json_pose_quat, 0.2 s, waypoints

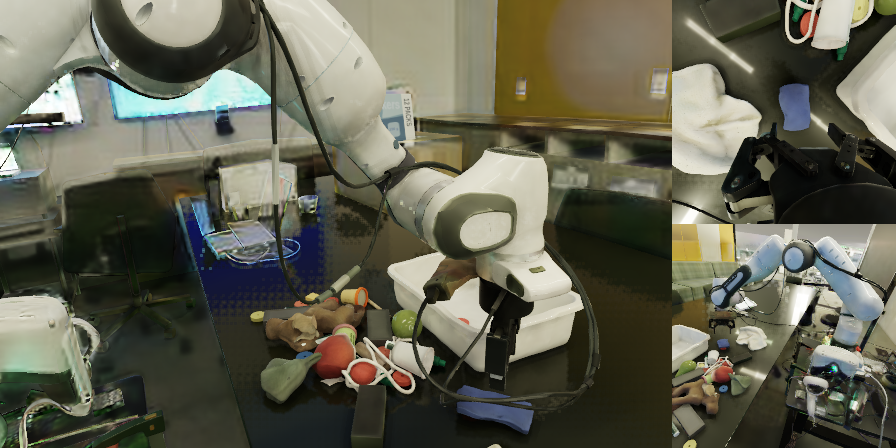R 715 21 89, 4 3 -100, 79 61 5, 87. Camera 268 -431 528, 36 89 -30, 92 -39 -7
{"arm": {"position": [0.715, 0.021, 0.089], "rotation": [0.011, 0.443, 0.896, 0.024], "gripper": 0.087}}

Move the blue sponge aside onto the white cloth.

{"arm": {"position": [0.721, 0.021, 0.054], "rotation": [0.008, 0.442, 0.896, 0.025]}}
